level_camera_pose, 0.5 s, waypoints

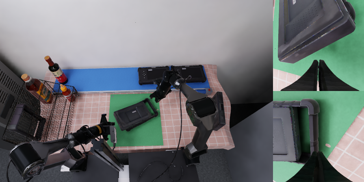R 106 868 454, -23 96 -13, 85 27 45, 0. L -159 895 315, 40 75 53, 6 56 -83, 0. Camera 965, -2 86 51, 100 2 0
R527717363477596487585527545000 L460724329540575553506556417000

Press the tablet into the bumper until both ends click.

R519724361477596487585526545000 L462721329539585537533525409000
